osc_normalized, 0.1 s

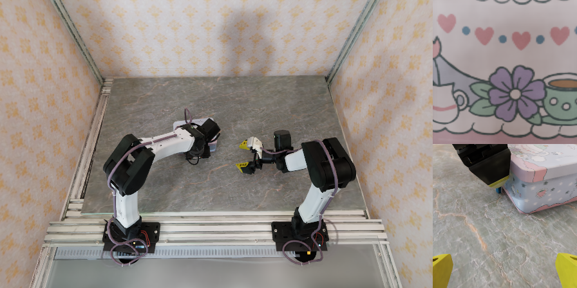R 288 -101 50, 19 93 -33, 98 -21 -2, 80. L 306 78 33, 28 6 -96, 12 -99 -2, 36. Camera -169 3 955, 49 -1 -87, -1 -100 0

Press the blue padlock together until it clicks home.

[0.000, 0.000, 0.000, 0.000, 0.000, 0.000, -0.73, 0.000, 0.002, 0.002, 0.000, 0.000, 0.000, 0.22]
